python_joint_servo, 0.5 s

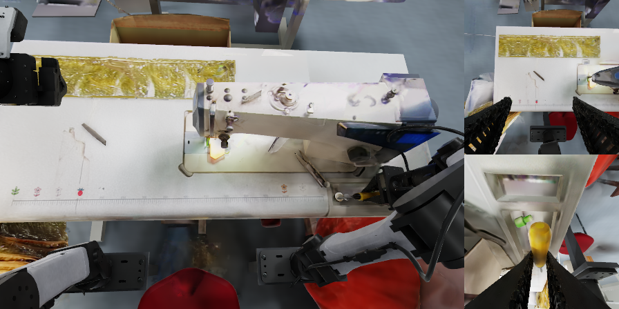R joints -57 102 62 -64 -11 31, 157 -414 28, 2 31 -95, -100 0 -2, 21. L joints 12 78 98 -83 6 10, 279 273 302, 46 -1 -89, 0 -100 1, 94. Camera -2 -2 723, 36 -9 -93, -4 -100 9
right.servo_j([-0.996, 1.788, 1.073, -1.110, -0.187, 0.535])
right.gripper.move(0.021)
left.servo_j([0.212, 1.355, 1.709, -1.454, 0.108, 0.178])
left.gripper.move(0.094)

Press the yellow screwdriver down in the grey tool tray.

right.servo_j([-1.001, 1.841, 1.074, -1.092, -0.190, 0.529])
right.gripper.move(0.000)
